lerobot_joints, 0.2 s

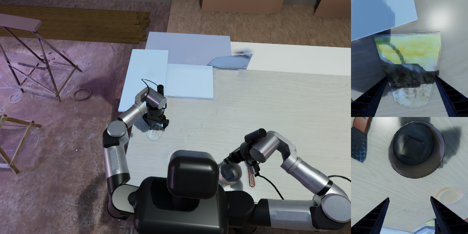R joints -78 -114 52 -136 -117 68 98, 274 -237 182, 15 19 -97, -63 77 6, 76. L joints -94 45 -74 -57 95 89 66, 485 174 66, 1 0 -100, -20 -98 0, 93. Camera -112 16 1140, 53 4 -85, 8 -100 1
{"right_j1.pos": -78.3, "right_j2.pos": -114.3, "right_j3.pos": 52.0, "right_j4.pos": -136.0, "right_j5.pos": -117.5, "right_j6.pos": 67.8, "right_j7.pos": 98.2, "right_grip.pos": 73, "left_j1.pos": -93.7, "left_j2.pos": 45.4, "left_j3.pos": -74.3, "left_j4.pos": -57.4, "left_j5.pos": 94.8, "left_j6.pos": 89.1, "left_j7.pos": 66.3, "left_grip.pos": 90}

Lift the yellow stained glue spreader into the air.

{"right_j1.pos": -78.4, "right_j2.pos": -111.9, "right_j3.pos": 51.8, "right_j4.pos": -134.8, "right_j5.pos": -117.0, "right_j6.pos": 68.0, "right_j7.pos": 96.3, "right_grip.pos": 74, "left_j1.pos": -94.4, "left_j2.pos": 46.9, "left_j3.pos": -74.0, "left_j4.pos": -63.3, "left_j5.pos": 95.7, "left_j6.pos": 90.2, "left_j7.pos": 59.1, "left_grip.pos": 74}
